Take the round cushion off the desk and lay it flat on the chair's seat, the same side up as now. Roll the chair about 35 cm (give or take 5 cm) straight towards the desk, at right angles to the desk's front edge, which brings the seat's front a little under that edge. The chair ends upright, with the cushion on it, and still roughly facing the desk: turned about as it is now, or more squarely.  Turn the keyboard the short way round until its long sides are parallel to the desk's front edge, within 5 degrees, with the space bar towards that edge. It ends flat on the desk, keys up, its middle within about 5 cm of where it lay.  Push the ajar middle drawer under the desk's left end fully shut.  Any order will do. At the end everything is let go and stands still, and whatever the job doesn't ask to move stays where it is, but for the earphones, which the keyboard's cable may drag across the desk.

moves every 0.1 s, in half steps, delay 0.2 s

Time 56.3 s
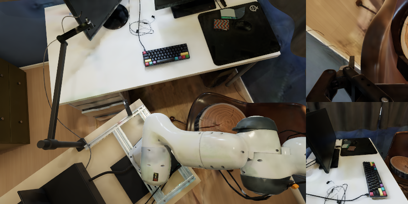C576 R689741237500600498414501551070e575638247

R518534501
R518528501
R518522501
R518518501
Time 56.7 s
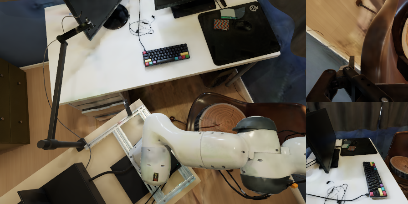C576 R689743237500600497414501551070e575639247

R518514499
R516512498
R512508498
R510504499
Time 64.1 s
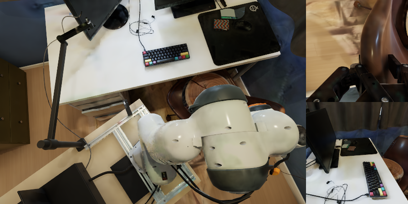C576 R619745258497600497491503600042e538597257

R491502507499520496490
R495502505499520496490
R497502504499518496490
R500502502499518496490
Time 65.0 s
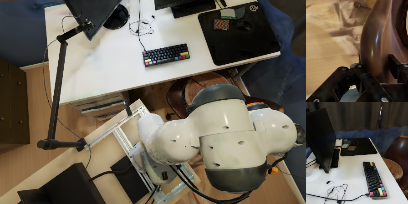C576 R616745259497600497494503600043e536597258

R448502577501544494490
R443502589501546494490
R457502571501540494490
R462502567501538494490
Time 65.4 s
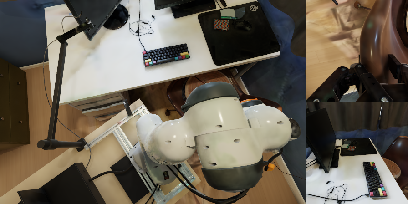C576 R611745265496600496503504600043e533595259

R470502556501534494490
R473502547499532496490
R482502530499528496490
R484502526501526496490
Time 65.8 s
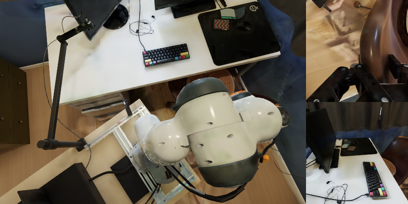C576 R605745276496600497514504599043e530594260

R484502524501524496490
R485502522501524496490
R486502524501524496490
R486502524501524496490
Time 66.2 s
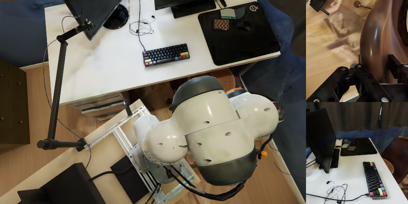C576 R602745280496600497518504598043e528594261

R486502524501524496490
R488502525501524496490
R488502525501524496490
R493502521501522496490
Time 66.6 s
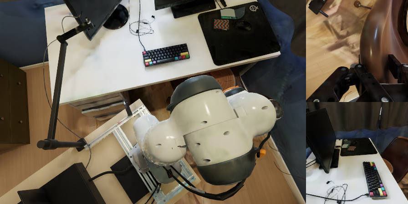C576 R600745282496600497521504598043e528593261

R496502516501520496490
R499502510501518496490
R501502508500518498490
R501502506500518498490
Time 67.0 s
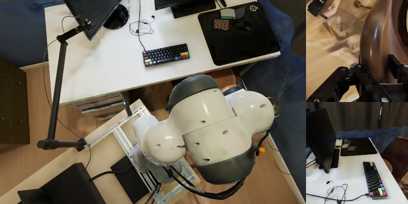C576 R599745284496600497523504597043e527593262

R501502506500516498490
R501502506500516498490
R503500507500516498490
R503500507500516498490
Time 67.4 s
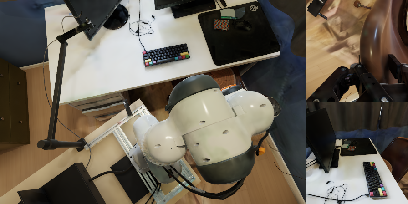C576 R599745284496600497524504597043e527593262

R502502502500508498540
R500502500500500500540
R485458504495496503540
R473414508493494507538
R448400513488490512528
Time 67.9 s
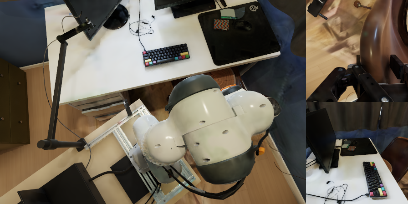C576 R598745284496600497524504597054e526593261

R431398514486488514519
R417410514482486516509
R434438509486490512500
R428458506484490514500
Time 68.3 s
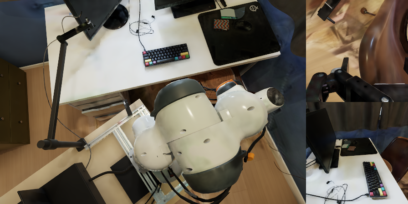C576 R592735286491599490518511598087e518590258

R419472504482488516500
R408476505479486519500
R402480510479484519500
R399480512477482519500
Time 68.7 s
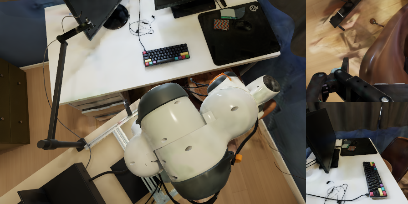C576 R581730288484597481510521597087e512589256

R400482510477482519500
R400486510477482519500
R402490508477482519500
R402492508477484519500
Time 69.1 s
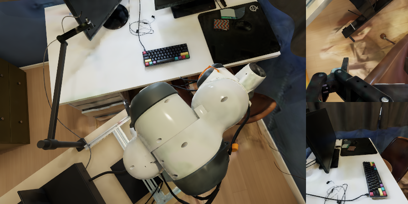C576 R566729291477592469498532595087e509589257

R402496510477484521500
R401500514478484523500
R398504518478484523500
R398506520478486525500
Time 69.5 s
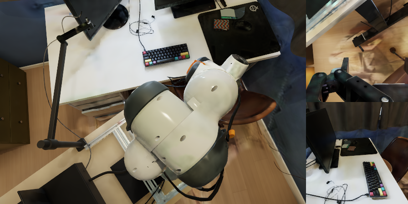C576 R552729292474586456486542590087e509589260

R398506522478486525500
R398506524478486525500
R430500522483492520500
R430498524483490520500
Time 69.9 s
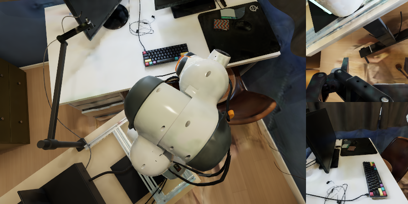C576 R537731293471578444472549583087e510590264

R424496523483490522500
R409498527480488523500
R428496524485490520500
R426496526485490520500
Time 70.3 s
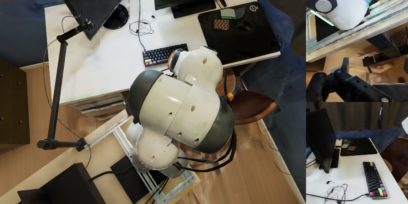C576 R526732294469570436463553576087e512591270

R420494525485488522500
R407492527482486524500
R426492524487490520500
R422490523487488520500
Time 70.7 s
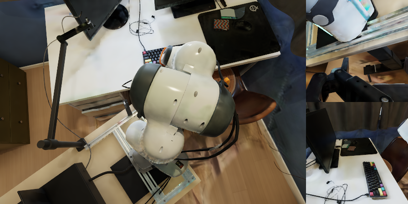C576 R515733296470563429453555569087e513593276

R418488522489488523500
R406486523488486527500
R424486521491490523500
R420486519492488525500
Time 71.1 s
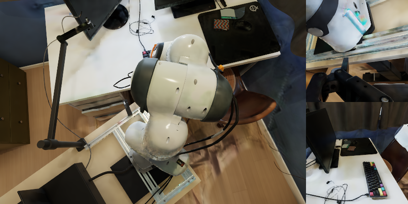C576 R504733298471557423443554562087e513595282

R415484518494488527500
R402482518493486531500
R423482517494490527500
R419484517496490528500
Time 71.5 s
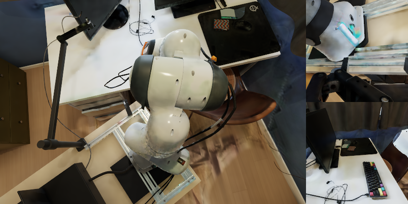C576 R493733299472553420435551556087e512597287

R415486516496490530500
R403486514497490532500
R419486513496492526500
R417490512498492526500
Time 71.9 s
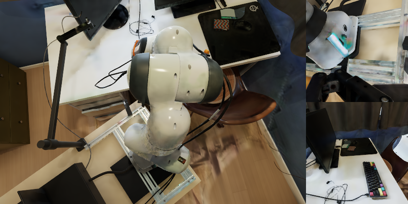C576 R481732300473549417427545551087e510599290

R411494513500494528500
R401496516502494531500e501522535
R419498517501496524500e504520531
R417504518504498525500
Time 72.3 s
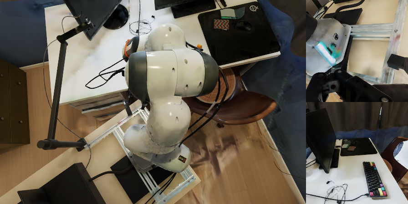C576 R469732300473546416420538547087e509601293

R412510520506502527500
R400512520508502529500
R419510517504502525500
R415512516507504523500
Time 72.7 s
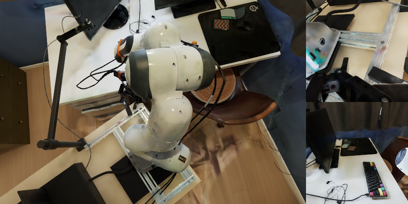C576 R458733300471546416416529545087e508603297

R411516517510506526500
R400518520512506526500
R419514517509504522500
R417516514511506522500
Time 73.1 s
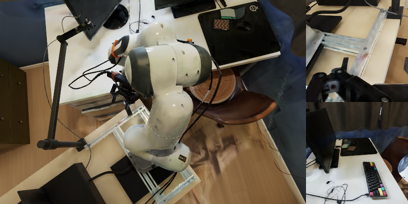C576 R446736301466546418414520547087e508605300

R411518517513510524500
R400522518514512526500
R421518513511508522500
R420518509511510520500
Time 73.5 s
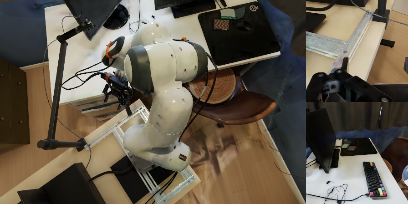C576 R434738302460548422414510550087e507607303

R414520510513514522500
R404522510515516522500
R424516507511512520500
R422516505512514518500
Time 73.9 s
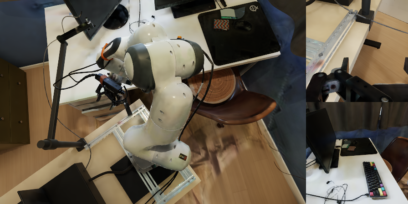C576 R423741303452549427416499554087e506610306

R414514506511518520500
R404514506513520522500
R425512503510516518500
R423510501508518517500
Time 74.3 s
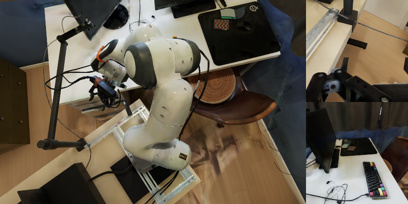C576 R411744303444549434421490560087e505613309

R417508504508520517500
R405506502509524520500e489540533
R425506501508518515500e488534527
R423504499506520515500
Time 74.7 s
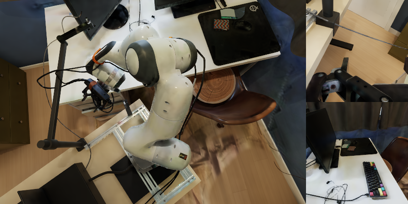C576 R399745303434548442427481566087e504617313

R417500502506522515500
R409496503506524517500
R422498505504520515500
R430498506502520514500
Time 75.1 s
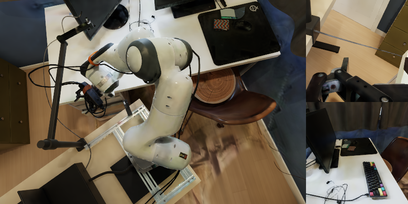C576 R388744302426545450436475572087e503622317

R438498509500518512500
R442496510500518512500
R448496509501516510500
R456498510501514508500
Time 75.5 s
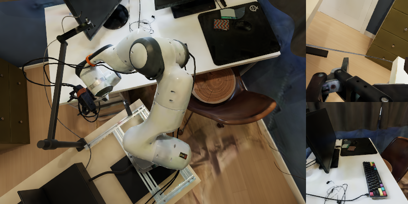C576 R378743300420541457443471577087e504629321

R464500509501512508500
R468502510501512506500
R472502510501510506500e494530513
R472502510499510506500e492526513
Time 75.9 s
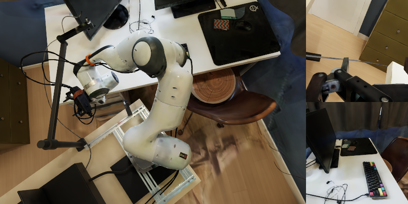C576 R373742300417539461448469580087e504634324

R472502510501510504500
R476504511502508502500
R483506508
R487508508
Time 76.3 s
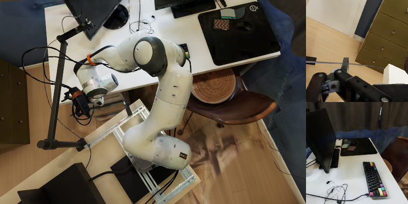C576 R370741300414536464452469582087e504637325

R489508508
R491508509
R491508509
R491508505
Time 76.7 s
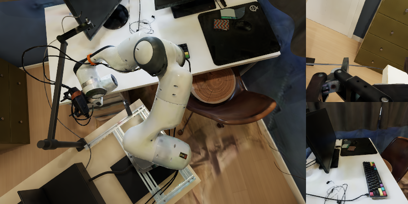C576 R369741300414536464453468582087e504638325

R495506503
R498506502
R502506502
R504504503
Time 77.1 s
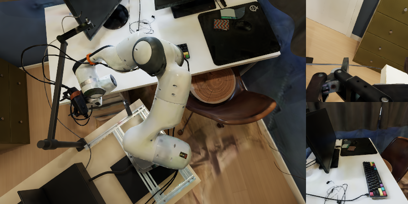C576 R368741301413536466454468583087e503639326

R502502502
hold
hold
hold
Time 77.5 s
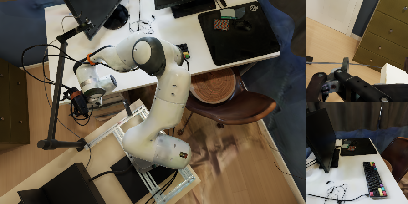C576 R368742301413537466454468583087e502639326

R505524482500494498500
R509550467503488494500
R513572453503484492500
R507558463503486494500
R505562462503486492500
R505566464503486490500
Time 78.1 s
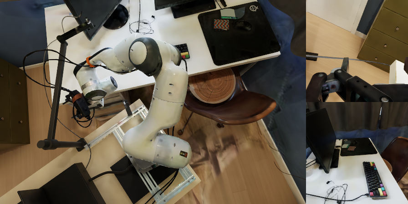C576 R370748297416540463449469580087e500640326

R508578459504484488500
R505560468503488490500
R505564468502490488500
R504570470502490484500
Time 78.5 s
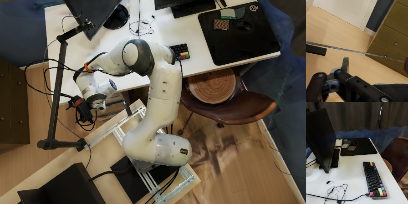C576 R371758291421544458443470576087e494644327

R505584468501490482500e437528499
R501564476500492486500
R497570479499496480500
R494576485498500473500
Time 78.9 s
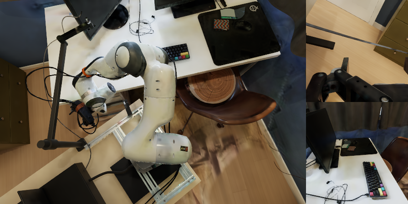C576 R372768286426550455437473573087e487648328

R492586485496504469500
R486596488493510463500
R481602493492514460500
R482586497493516465500
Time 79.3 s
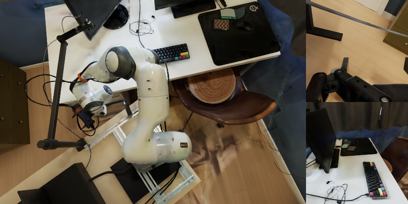C576 R372780284433558455434480573087e478652327

R480586501493520465500
R481590503493524463500
R485576504495522467500
R490584499495522467500
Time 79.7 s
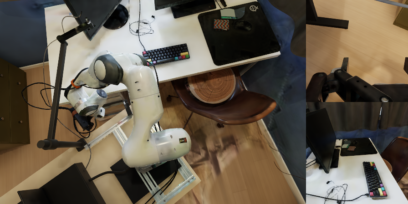C576 R370793283441568457437494577087e466658323

R495588493495524467500
R497592493495524467500
R503598490494524469500
R507602491496522471500
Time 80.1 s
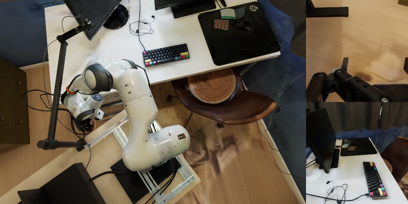C576 R369805282449576461444505583087e456663318

R512604490498520473500
R509576495499516480500
R508578499501514482500
R510582503503514482500
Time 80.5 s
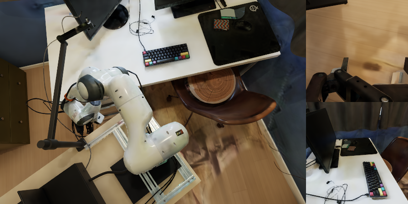C576 R371818280456582464452513587087e447670312

R512594504505514482500
R510576501504510486500
R501582506508510489500e470562457
R496586516511510492500e469568449
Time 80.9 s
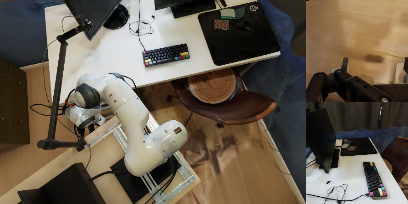C576 R372829280461586467458515589087e442677307

R488596525513510492500
R495580538520502491500
R501560547523494491500
R507540550523492491500
